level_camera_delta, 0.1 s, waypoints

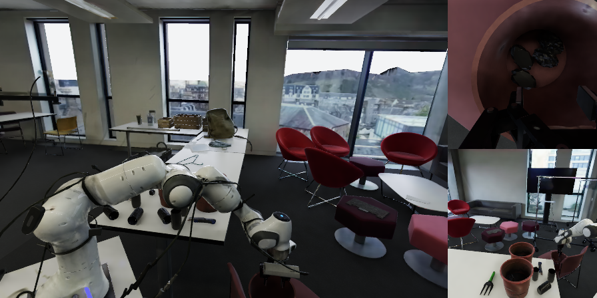R 243 833 761, 0 100 0, -99 0 12, 64. Camera 735, 1 28 96, 100 -3 0

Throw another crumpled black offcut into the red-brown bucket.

R498499498500500501501
